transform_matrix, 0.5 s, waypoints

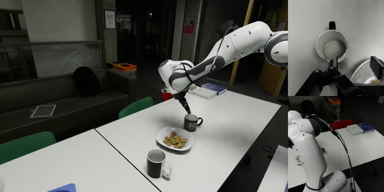R 608 5 168, -28 -45 -85, -79 61 -5, 59. Camera 148 823 629, 67 -64 -39, -68 -73 3
matrix: -0.538 -0.794 -0.284 0.608 -0.657 0.606 -0.448 0.005 0.528 -0.054 -0.848 0.168; gripper: 0.059

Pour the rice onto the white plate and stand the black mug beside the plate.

matrix: -0.725 -0.669 -0.164 0.637 -0.646 0.743 -0.175 0.075 0.239 -0.021 -0.971 0.219; gripper: 0.086
